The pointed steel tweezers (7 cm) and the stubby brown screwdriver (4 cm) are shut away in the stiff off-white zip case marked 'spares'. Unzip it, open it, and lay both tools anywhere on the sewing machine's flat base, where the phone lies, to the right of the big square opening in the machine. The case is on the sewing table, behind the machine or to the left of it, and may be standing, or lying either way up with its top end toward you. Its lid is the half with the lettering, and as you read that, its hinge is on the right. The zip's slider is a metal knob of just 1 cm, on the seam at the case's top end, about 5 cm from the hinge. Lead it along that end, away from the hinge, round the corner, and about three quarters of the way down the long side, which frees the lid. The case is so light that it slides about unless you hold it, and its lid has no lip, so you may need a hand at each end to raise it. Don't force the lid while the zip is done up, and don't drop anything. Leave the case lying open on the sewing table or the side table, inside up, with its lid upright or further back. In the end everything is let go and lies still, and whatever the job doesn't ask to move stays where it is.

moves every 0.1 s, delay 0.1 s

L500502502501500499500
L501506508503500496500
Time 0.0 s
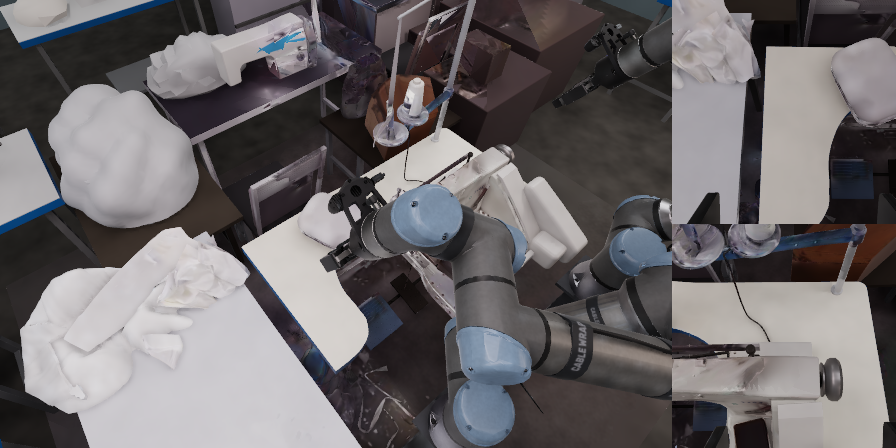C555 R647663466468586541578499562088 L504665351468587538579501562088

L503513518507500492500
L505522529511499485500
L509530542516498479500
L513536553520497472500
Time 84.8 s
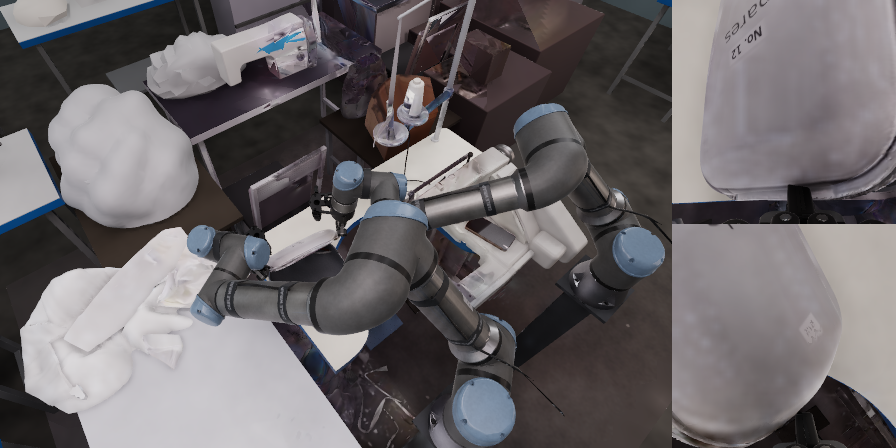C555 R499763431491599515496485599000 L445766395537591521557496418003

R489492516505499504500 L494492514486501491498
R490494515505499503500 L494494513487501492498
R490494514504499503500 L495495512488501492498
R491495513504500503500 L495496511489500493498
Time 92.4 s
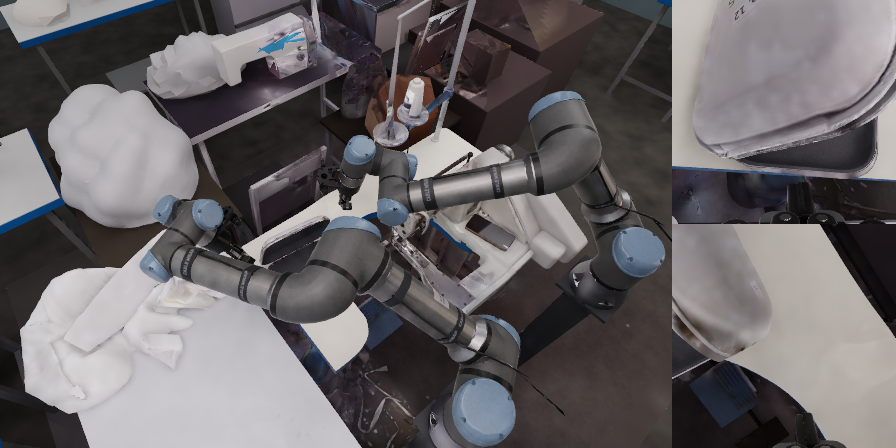C555 R503751448485597520492479597000 L434762398554584500560461430003

R510478504496497499500 L506496493504493503498
R510478505496497499500 L507496493504492503498
R510478505496497498500 L507496493504492503498
R510477505496497498500 L507496493504492503498
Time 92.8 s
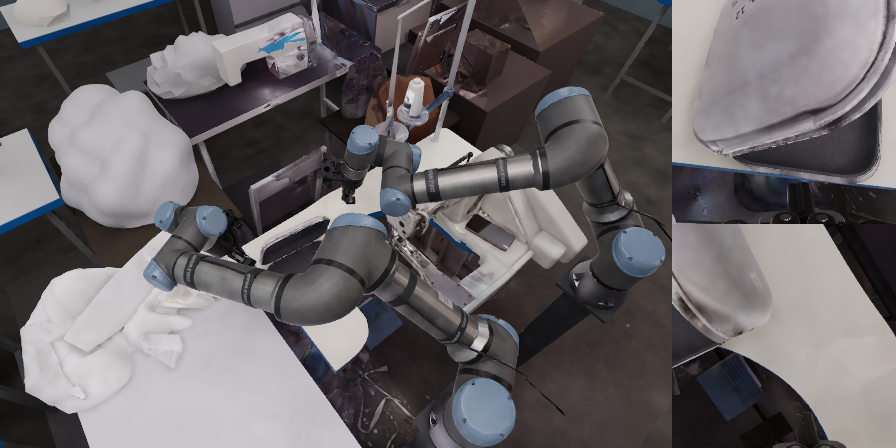C555 R505746449486598516490482598000 L435761397552585506565465432003

R508481504497497499500 L506497494503493502498
R509481504496497499500 L506497494503493502498
R509481504496497499500 L506497494503493502498
R510479504496497499500 L507497493504493502498
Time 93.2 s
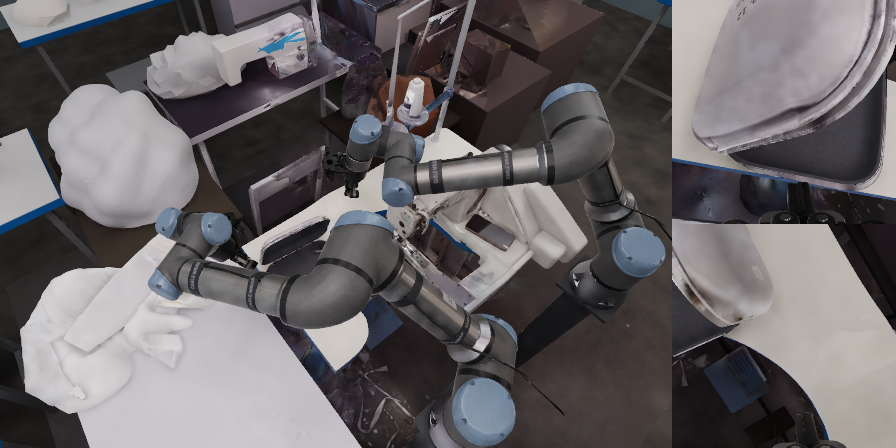C555 R507741450487598513487486598000 L437761395550586511569468436003

R510478505496497498500 L507497493504492503498
R510477505496497498500 L507497493504492503498
R510477505496497498500 L507497493504492503498
R510477505496497499500 L507497493504492503498
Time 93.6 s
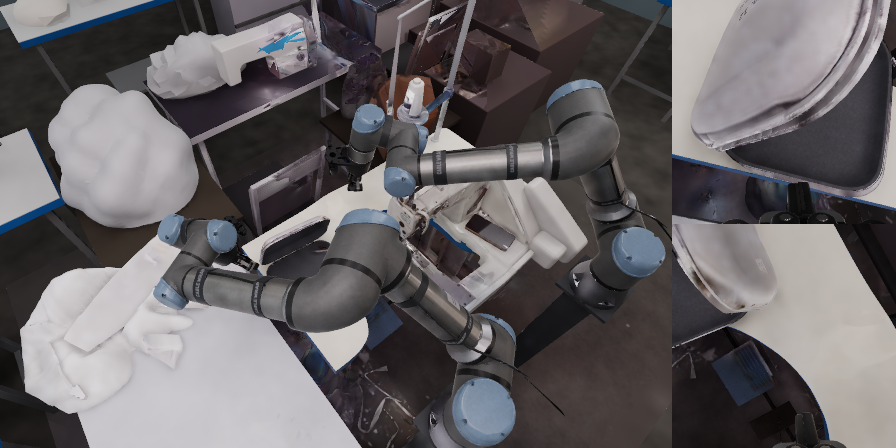C555 R510736452488599509484489598000 L438761394547587517574472439003

R509481504497498499500 L506497494503493502498
R509481504497498499500 L506497494503493502498
R510482503496498499500 L506497493503493502498
R512481503496497499500 L507496493504493503498
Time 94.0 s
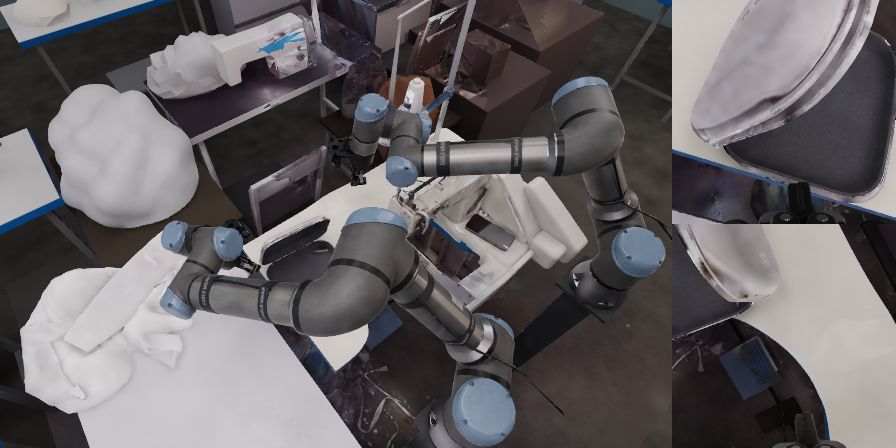C555 R512732453489599506482492598000 L439760392544587522578475443003

R513480503496497498500 L507496492504492503498
R514479503496497498500 L507496492504492503498
R514479504496497498500 L507497492504492503498
R514479504496497498500 L507497492504492503498
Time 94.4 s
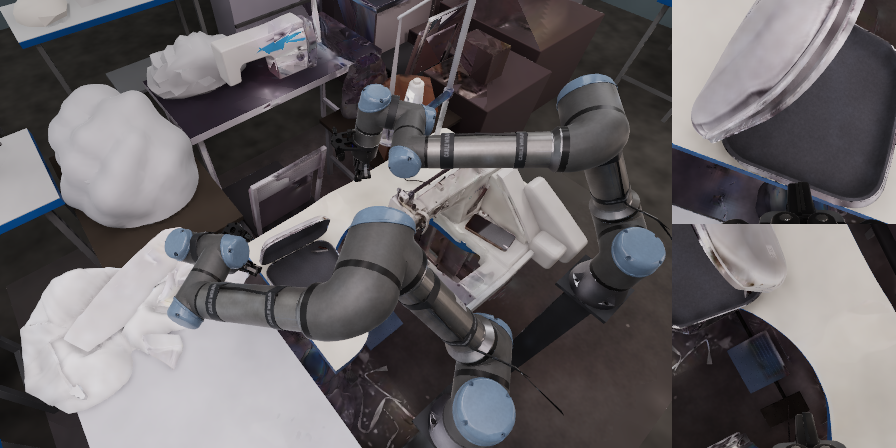C555 R516727453490600502480496598000 L441760390541587527582478447003

R515480503496499499514 L507497493504492503498
R516481502497500500512 L508497493504492503498
R517481502498502501512 L508496492505491503498
R518482502499503501512 L508496492505491503498
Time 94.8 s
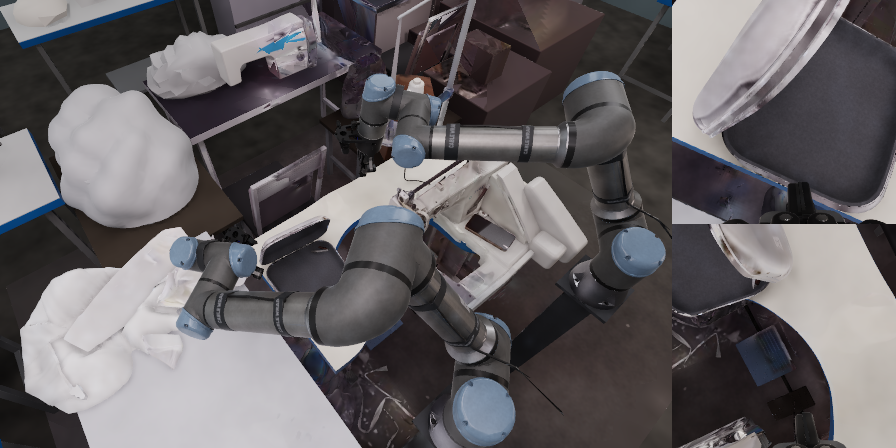C555 R519722454491600499479499598007 L442759388536587533586482452003

R519484501499504501500 L508496492505491503498
R519484501499504501500 L507497492504491503498
R518485501499504501500 L507497492504492502498
R519486501499505502515 L507497493504492502498
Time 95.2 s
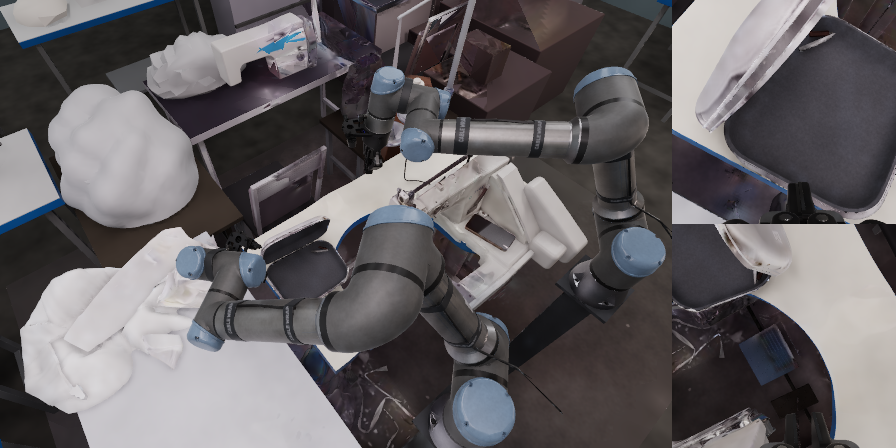C555 R524718454490599499482499598012 L444759386531587538590486458003

R520486500499505502515 L507497493504492502498
R521487500500506502515 L507497494504492503498
R521488499500506502515 L507497494504492503498
R521488499500506502507 L508497494504492503498
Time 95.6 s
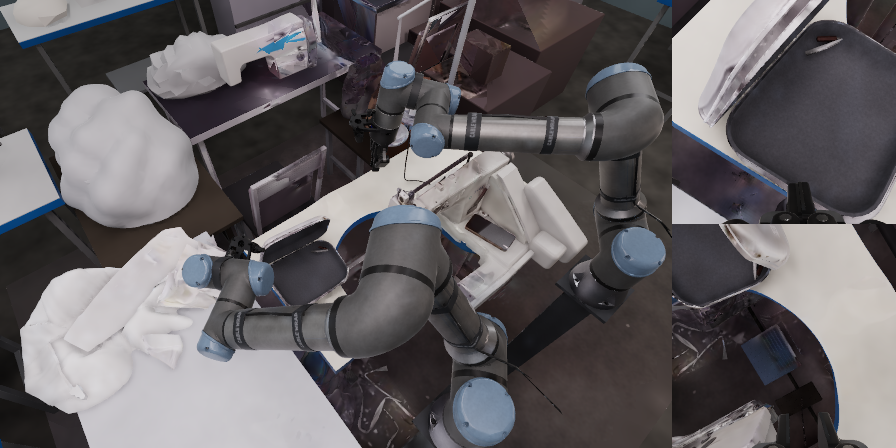C555 R528715454488599499486500599027 L446758385527586543593489464003

R522488499500506502500 L508497494504492503498
R522488500500506502500 L508497494504492503498
R518491500500505502500 L506497495503493502498
R518491500500505502515 L506498496503493502498
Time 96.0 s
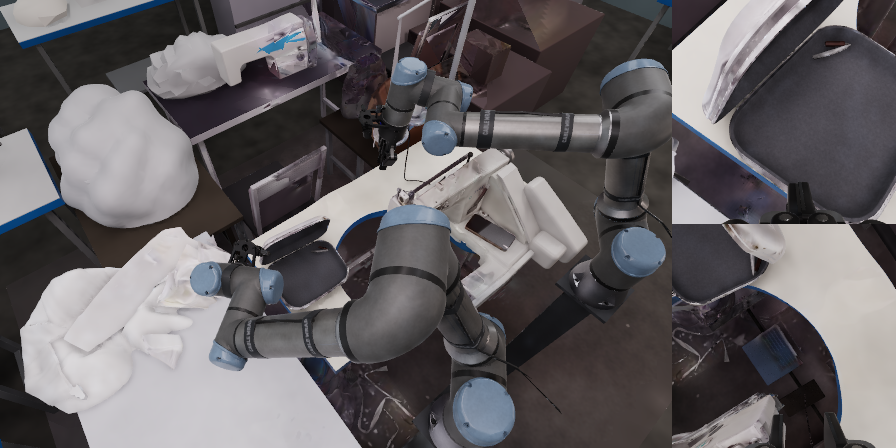C555 R533712454487599499491500600027 L447758383522585547595493469003

R518491499500505502515 L506498497503493502498
R519490499500505502515 L507498498504493502498
R520490499500506502515 L507498498504493503498
R521490499500506502507 L507497498504492503498
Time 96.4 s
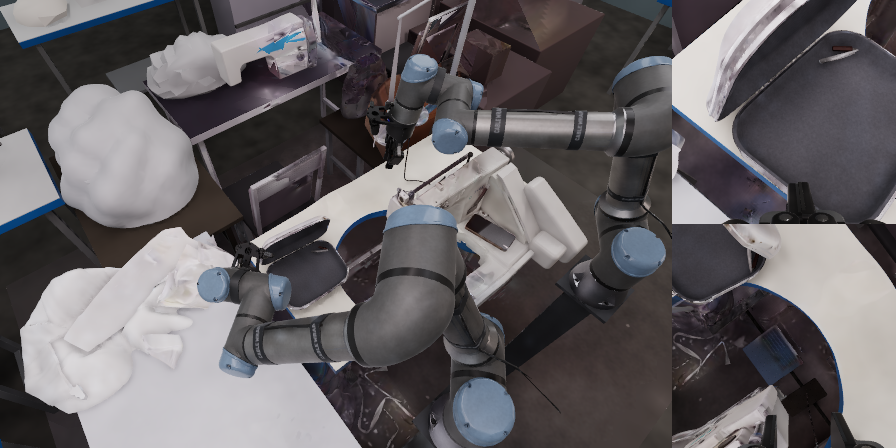C555 R538710454485599500495500600042 L448758383518584551597495475003

R522490499500506502500 L507497498504492503498
R522489499500506501500 L508497497504492503498
R518491499500505501500 L507498498504493502498
R518491500501505501515 L507498499503493502498
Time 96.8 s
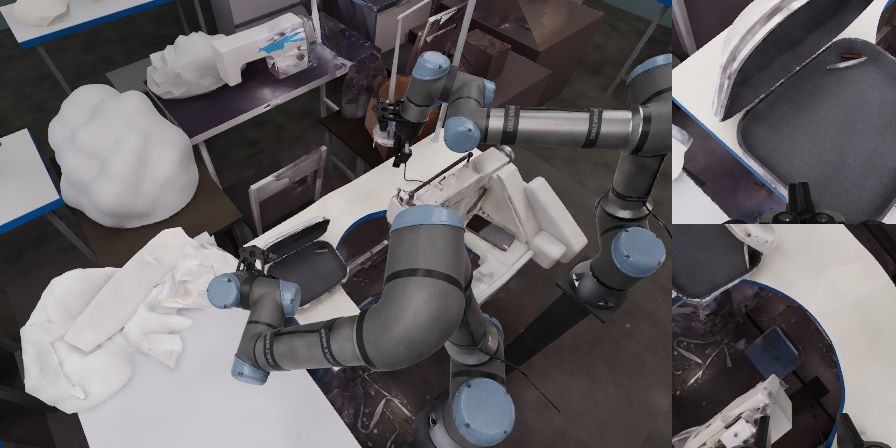C555 R543707454484599500500500600042 L450757382512583554598498481003

R519491500501505501515 L508498500503493501498
R520491500501505502515 L508498501503492501498
R521490499500506502515 L509498501503492501498
R522490499500506502507 L510498501503492501498
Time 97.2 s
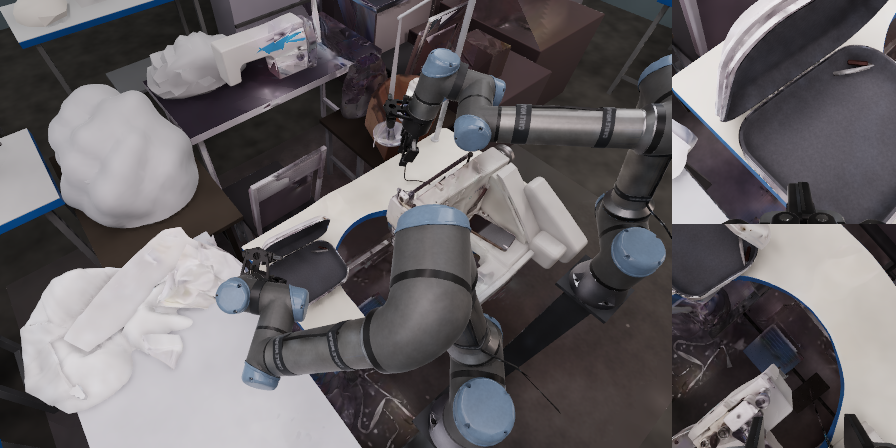C555 R547705454483598502504499600057 L451757382508582557599500487003

R522489499500506502500 L510498501503491501498
R522489499500506502500 L510498501503491501498
R519491500500505502500 L508498501502493500498
R519491500500505502515 L509498503502493500498
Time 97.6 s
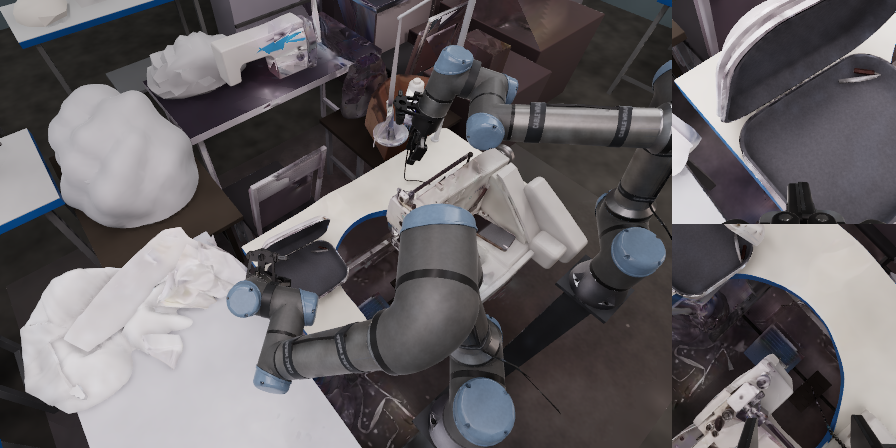C555 R553703453481598502509500600057 L454757383503581559600501494003

R519491500500505502515 L509498504502493500498
R520491499500506502515 L510499506502492500498
R521490499501506502515 L511499507502492500498
R522490499501506501507 L511499507502491500498
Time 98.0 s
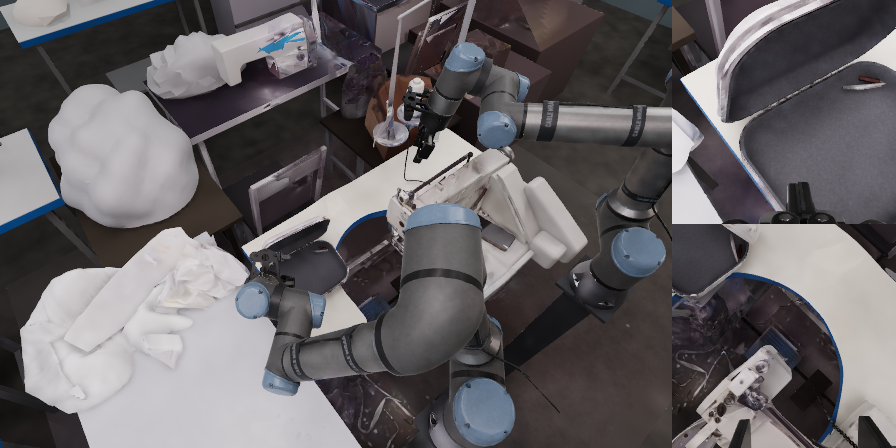C555 R557700453479598503513500599072 L455756383499580560600501500003

R522490499501506501500 L511499507502491501498
R522490499500506502500 L511499508503491501498
R518492500500505501500 L510499506502493501498
R519492500500505501515 L510499507502493500498
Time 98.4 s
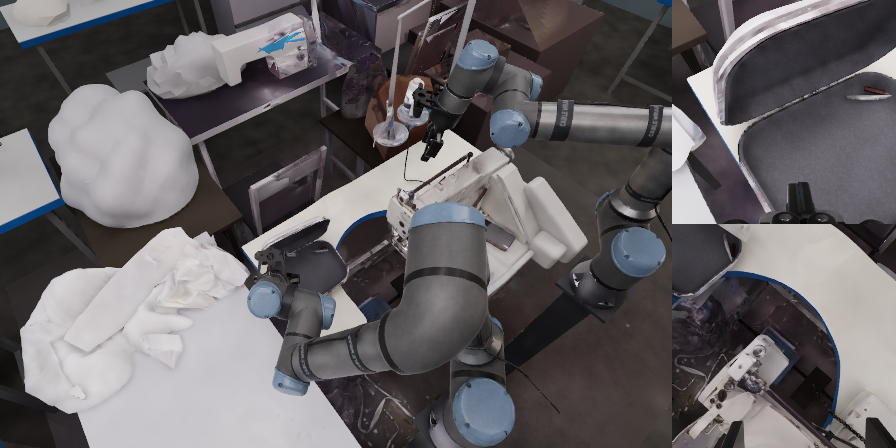C555 R562698453478598504518500598072 L457756385494579562600502508003

R519491500500505502515 L510499507502493500498
R520490500500505502515 L511499508502492500498
R521490499500506502515 L511499509502491500498
R522489499500506502507 L511499509502491500498
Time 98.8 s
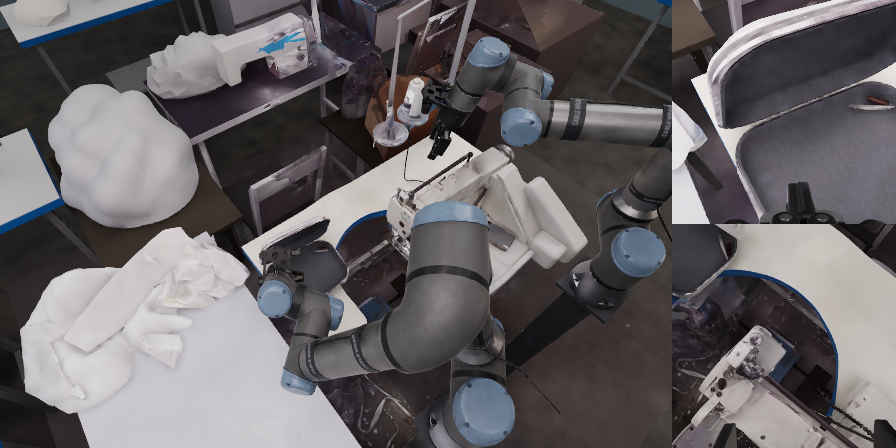C555 R567696453477597505522500598087 L460756387490578562599501514003

R522490499500506502500 L511499509502491500498
R522490499500506502500 L511499509502491501498
R519492500500505501500 L510499508502493501498
R513494500500504501500 L512500510503491501498
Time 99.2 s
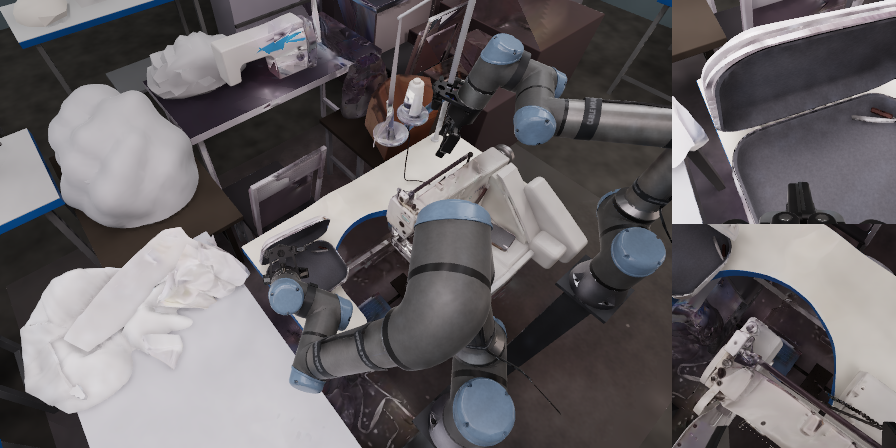C555 R572693452475597506527501596087 L462756389485576563598502521003

R508497500 L514500512503489500498
R505498500 L517501513504487500498
R503500500 L518501515504485500498
R501500501 L519500516504484500498
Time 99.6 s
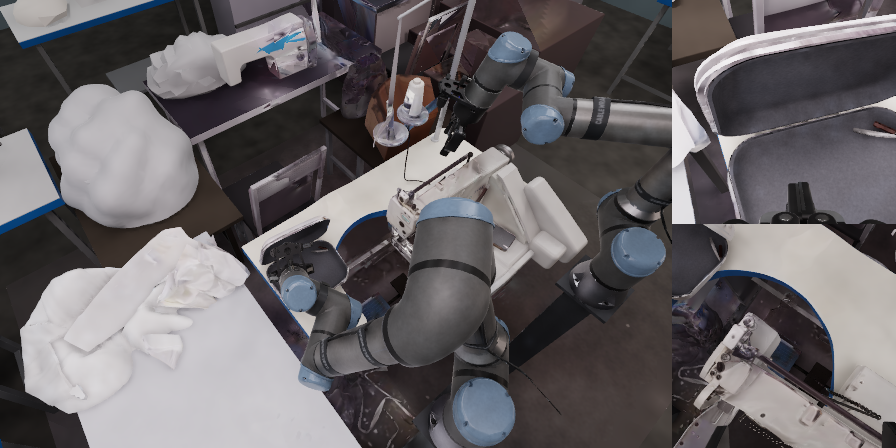C555 R574692452475597507529501596087 L465756392479575563595502530003

L520500516504484500498
L520500516504484500498
L519500516504484500498
L513497517503487500498
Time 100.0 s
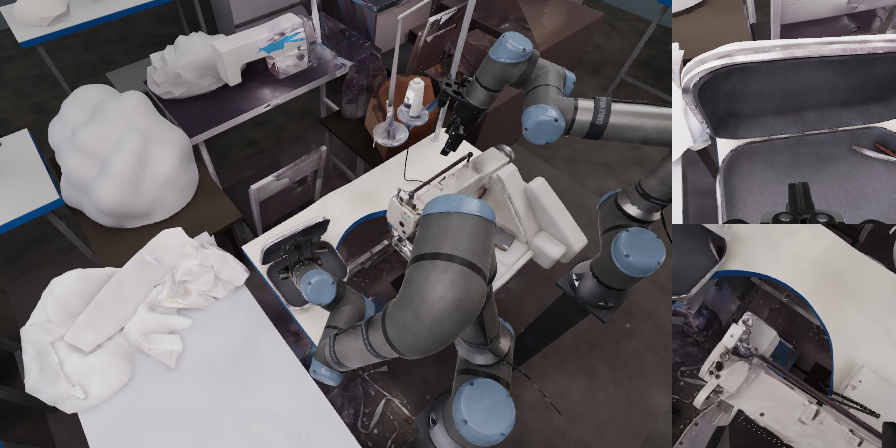C555 R574692452475597507529501596087 L469756395470573562590501543003

L507494518503490500498
L502491519502493500498
L498489519501495500498
L496488520501497500498
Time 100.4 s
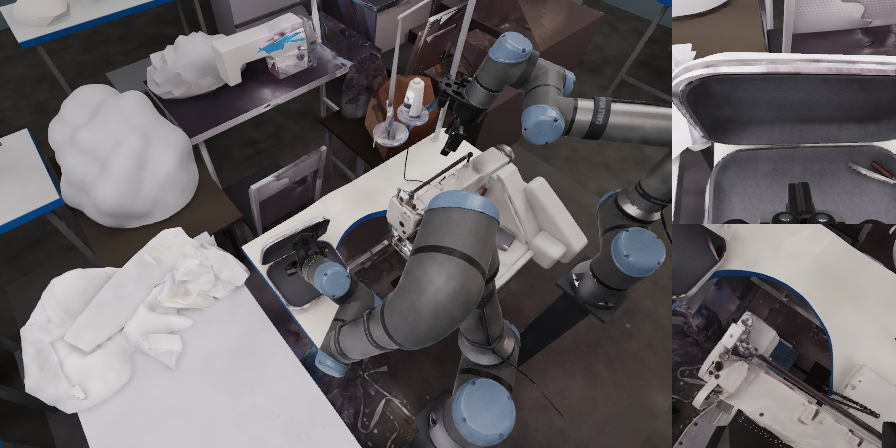C555 R574692452475597507529501596087 L470754400465571561587500550003

L495488520501497500498
L494488520
L492489520
L491489520
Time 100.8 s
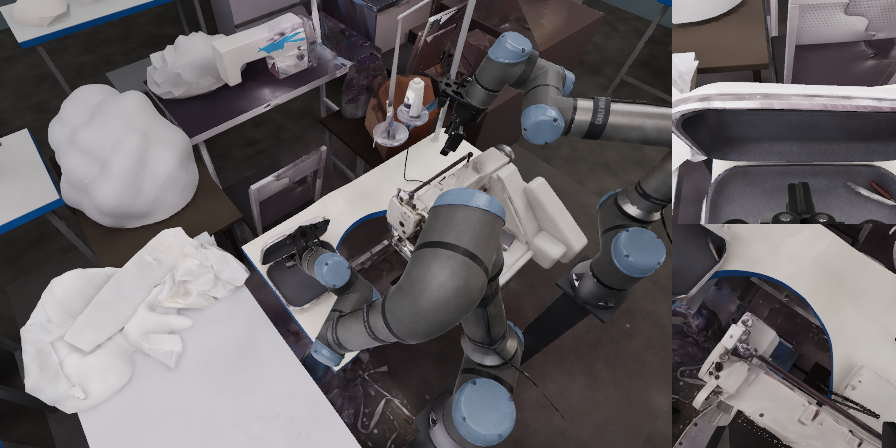C555 R574692453475597507529501596087 L468751404463571560585500552003

L490490520
L489491519
L489491519
L489491519
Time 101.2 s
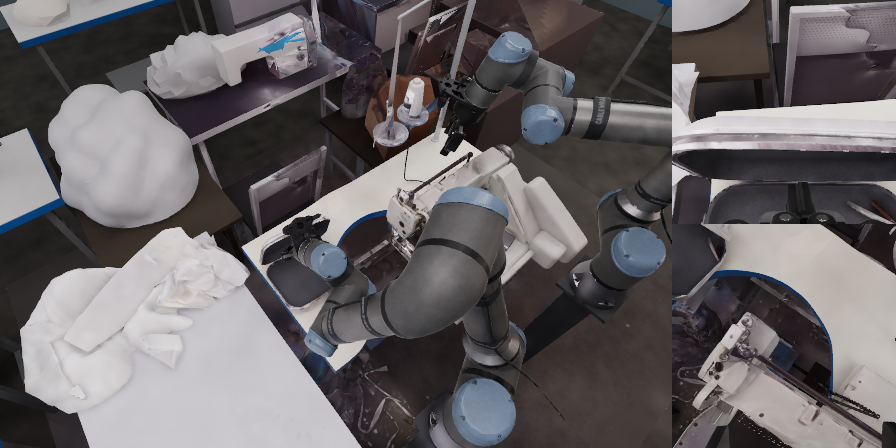C555 R574692453475597507529501596087 L466749409463570560585500552003

L490491519
L489493520
L489494520
L489495521
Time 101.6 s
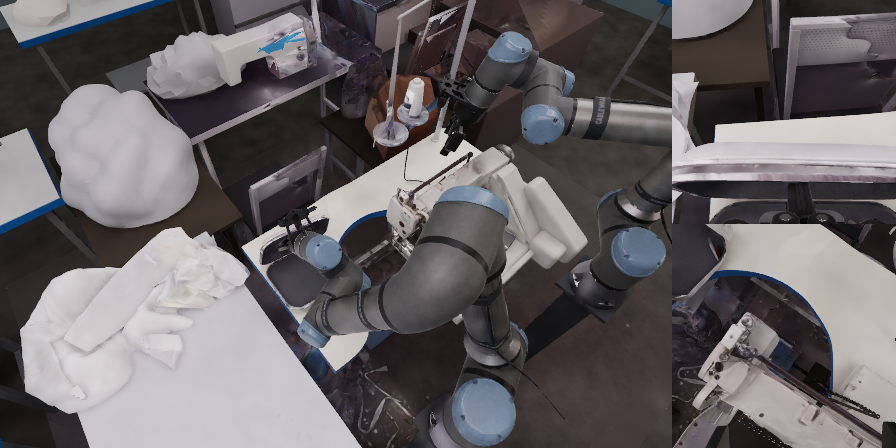C555 R574692453475597507529501596087 L463746413463570560585500552003

L489496521
L488497521
L488497521
L488497521
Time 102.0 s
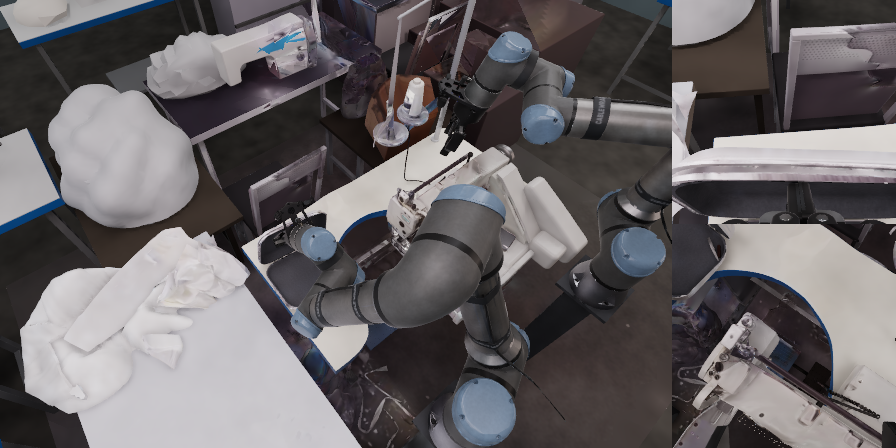C555 R574692453475597507529501596087 L460745418463570560585500552003

L489497520
L492498515
L493499515
L493501514
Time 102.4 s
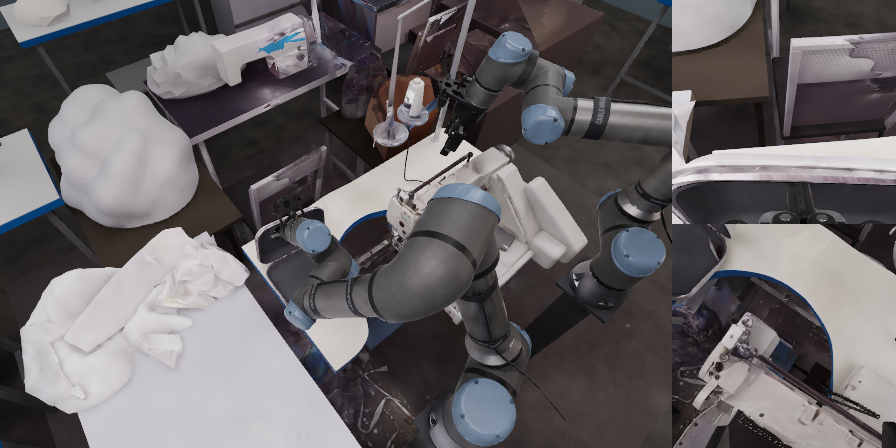C555 R574692452475597507529501596087 L457744423463570560585500552003

L493501514
L493502514
L493502513
L494502512
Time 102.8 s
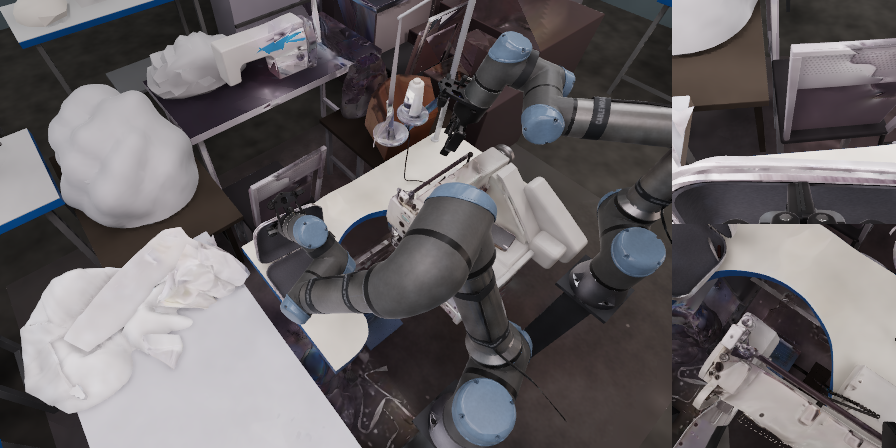C555 R574692452475597507529501596087 L455745426463570560585500552003

L494502511
L495502510
L496502509
L497502508
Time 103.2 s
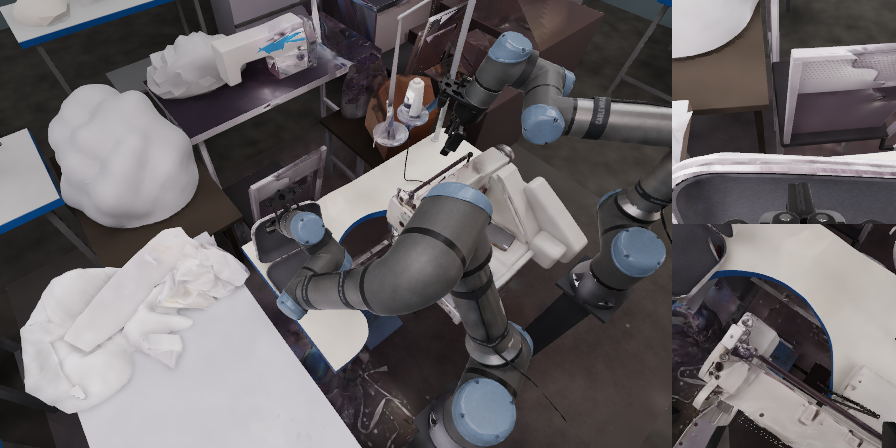C555 R574692452475597507529501596087 L453745428463570560585500552003

L497502508
L497502507
L498502506
L498502506
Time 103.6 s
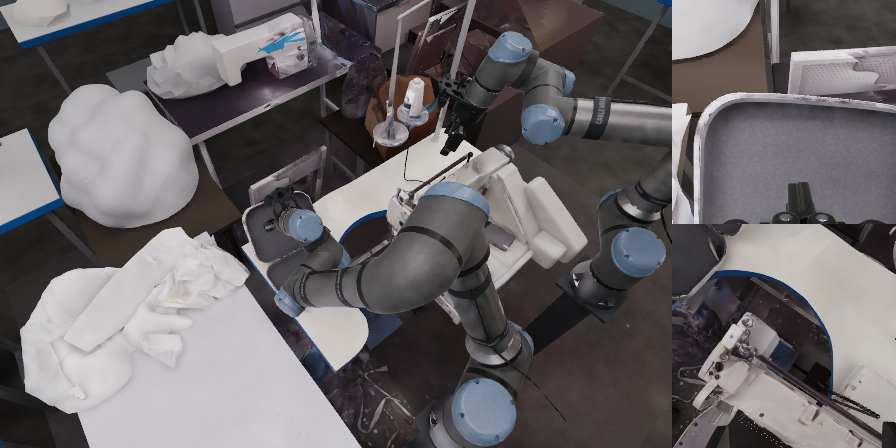C555 R574692452475597507529501596087 L452745430463570560585500552003

L498502505
L499501505
L499501504
L499501504
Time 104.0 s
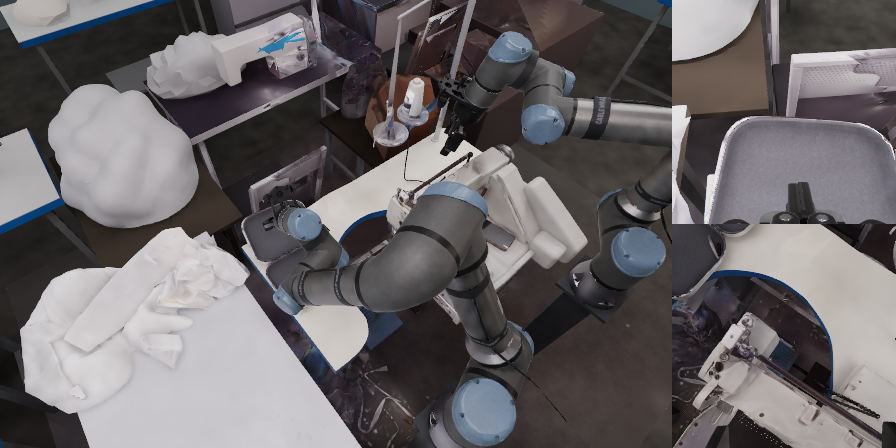C555 R574692452475597507529501596087 L451745431463570560585500552003

L499501504
L499502504
L499502504
L499502504
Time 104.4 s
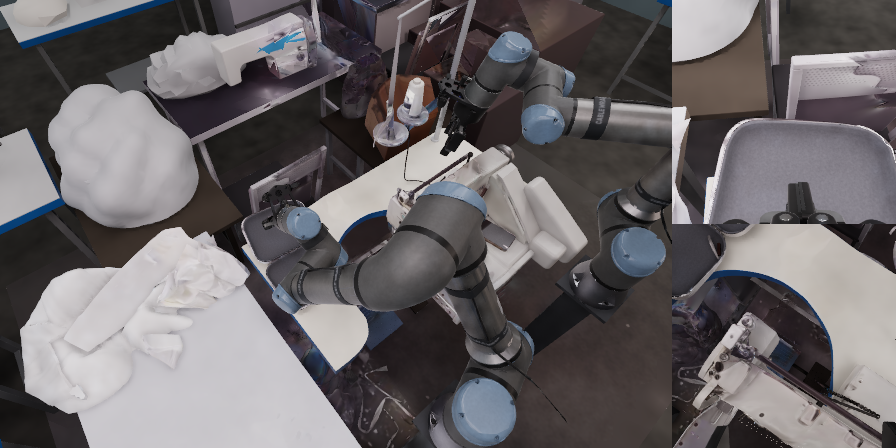C555 R574692452475597507529501596087 L451745432463570560585500552003

L499502504
L499501504
L499501504
L500501503
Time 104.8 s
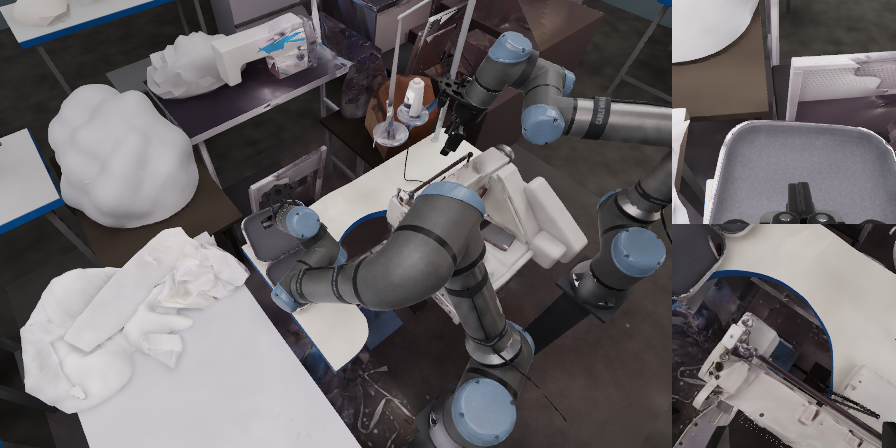C555 R574692452475597507529501596087 L450745433463570560585500552003

L500501502
L501501501
L501501501
L501502501
L501501500
L501501500
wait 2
L502502500500499499498
L504507502499497496498
L508514504499494491498
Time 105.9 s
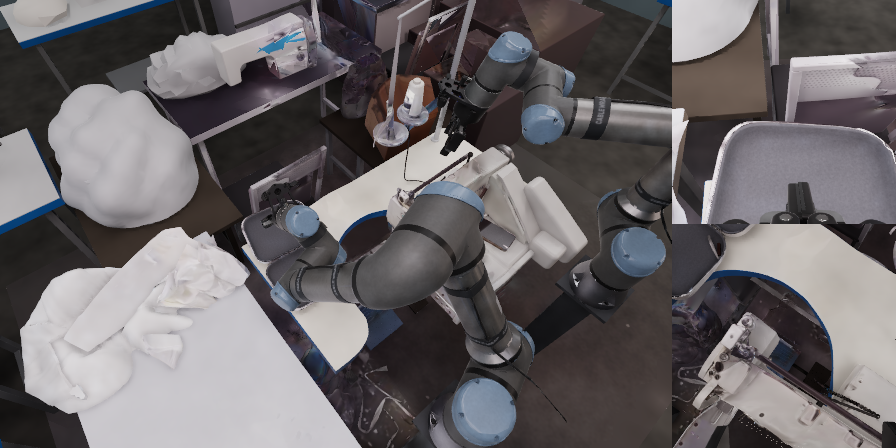C555 R574692452475597507529501596087 L450746433463571560585499553003

L513523506498489485498
L518530508496485479498
L524538509495480474498
L531543509493475471498
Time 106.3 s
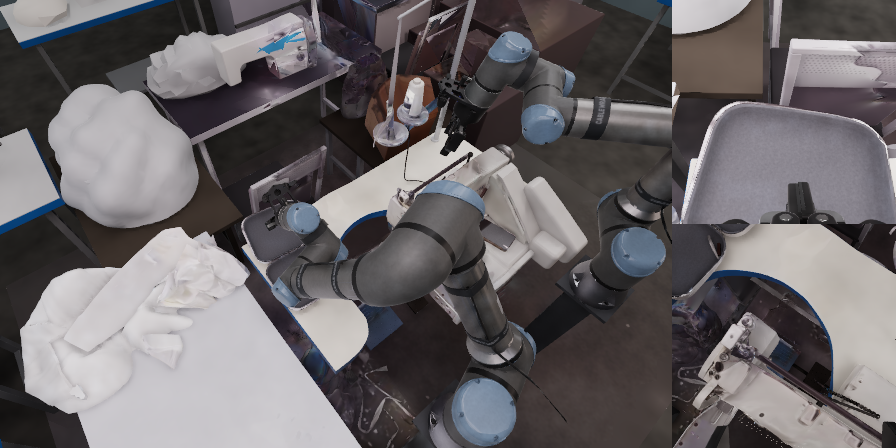C555 R574692452475597507529501596087 L454752435468577555579489561003

L537548508490471469498
L542550507488468468498
L547551504486465468498
L550549501484464470498
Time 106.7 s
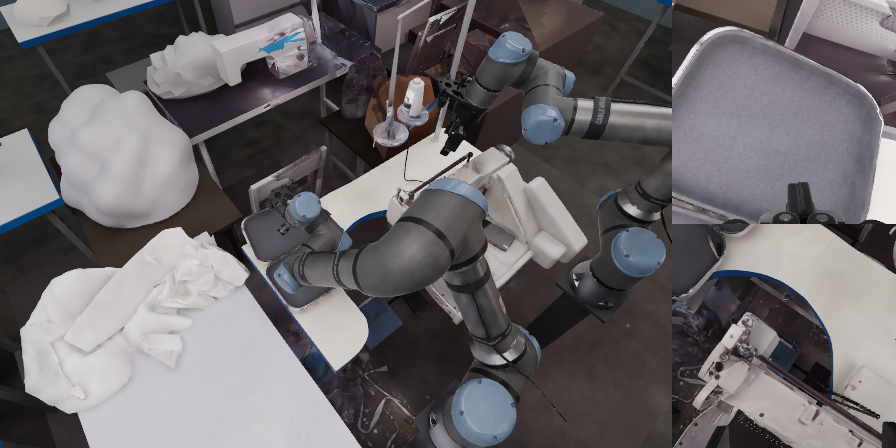C555 R574692452475597507529501596087 L463763437478588542557476579003

L553547497482463472498
L553542494480463475498
L552538491479464479498
L549532489479466482498
